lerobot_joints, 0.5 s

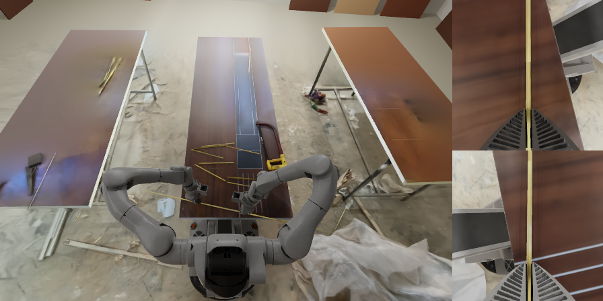R joints 39 -36 -146 -136 98 -36 -10, 318 -95 42, 5 17 -98, 98 -21 1, 6. L joints -29 55 136 -129 -40 41 -38, 373 156 43, -3 -16 -99, -98 21 0, 6. Camera -179 18 1380, 57 -1 -82, 0 -100 2
{"right_j1.pos": 39.1, "right_j2.pos": -35.9, "right_j3.pos": -145.9, "right_j4.pos": -135.6, "right_j5.pos": 98.5, "right_j6.pos": -36.1, "right_j7.pos": -10.0, "right_grip.pos": 5, "left_j1.pos": -29.2, "left_j2.pos": 54.9, "left_j3.pos": 136.0, "left_j4.pos": -128.8, "left_j5.pos": -39.6, "left_j6.pos": 40.8, "left_j7.pos": -38.2, "left_grip.pos": 5}

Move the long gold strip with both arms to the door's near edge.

{"right_j1.pos": 41.7, "right_j2.pos": -42.2, "right_j3.pos": -152.1, "right_j4.pos": -136.9, "right_j5.pos": 77.8, "right_j6.pos": -36.9, "right_j7.pos": 3.5, "right_grip.pos": 0, "left_j1.pos": -21.8, "left_j2.pos": 54.4, "left_j3.pos": 126.5, "left_j4.pos": -137.4, "left_j5.pos": -59.6, "left_j6.pos": 56.2, "left_j7.pos": -18.0, "left_grip.pos": 0}
